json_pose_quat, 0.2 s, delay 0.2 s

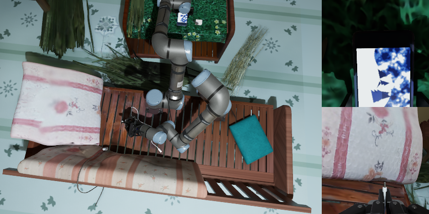R -201 414 255, 32 84 -44, 90 -12 42, 6. L 684 103 190, 0 1 -100, -1 -100 -1, 88. Camera -464 137 1750, 25 3 -97, 12 -99 0
{"right": {"position": [-0.201, 0.414, 0.255], "rotation": [0.188, -0.562, -0.635, -0.495], "gripper": 0.006}, "left": {"position": [0.684, 0.103, 0.190], "rotation": [0.006, -1.000, 0.003, -0.002], "gripper": 0.088}}

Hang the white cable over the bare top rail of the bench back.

{"right": {"gripper": 0.000}, "left": {"position": [0.684, 0.103, 0.220], "rotation": [0.006, -1.000, 0.003, -0.004]}}
